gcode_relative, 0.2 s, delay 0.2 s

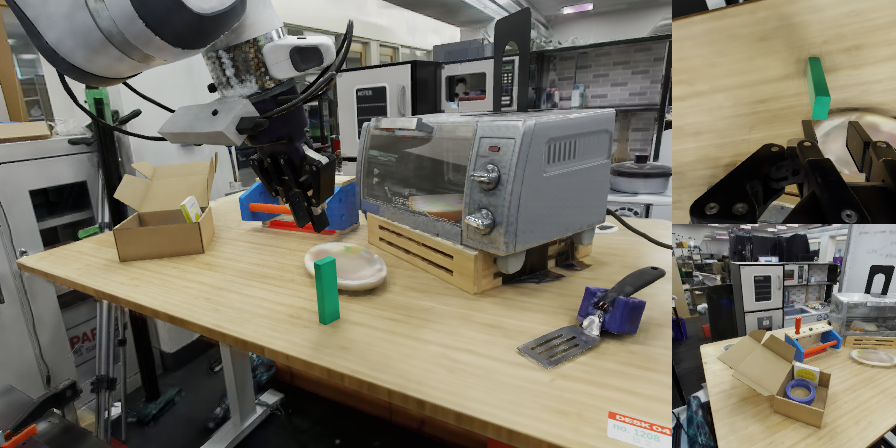R 393 -148 152, 30 -8 -95, 26 97 0, 26. Camera -25 -445 296, 81 51 -29, 51 -86 -7

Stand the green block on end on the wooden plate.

G91 G1 X3.0 Y-0.3 Z-18.6 A0.0 B0.0 C-0.9 S44.8
